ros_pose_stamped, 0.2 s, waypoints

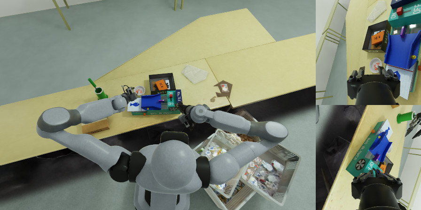R 452 -44 215, 56 40 -73, 49 55 68, 8. L 553 250 211, 72 -17 -67, -67 -39 -63, 45. Camera -95 41 1249, 46 3 -89, 6 -100 0
right_pose: {position: {x: 0.4519, y: -0.0445, z: 0.2151}, orientation: {x: 0.357, y: 0.858, z: 0.314, w: 0.195}}
right_gripper: {position: 0.0078}
left_pose: {position: {x: 0.5526, y: 0.2500, z: 0.2111}, orientation: {x: -0.743, y: 0.532, z: -0.375, w: 0.156}}
left_gripper: {position: 0.0448}

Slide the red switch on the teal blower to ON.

right_pose: {position: {x: 0.4481, y: -0.0480, z: 0.2348}, orientation: {x: 0.352, y: 0.858, z: 0.317, w: 0.197}}
right_gripper: {position: 0.0496}
left_pose: {position: {x: 0.5526, y: 0.2498, z: 0.2113}, orientation: {x: -0.744, y: 0.531, z: -0.375, w: 0.155}}
left_gripper: {position: 0.0463}
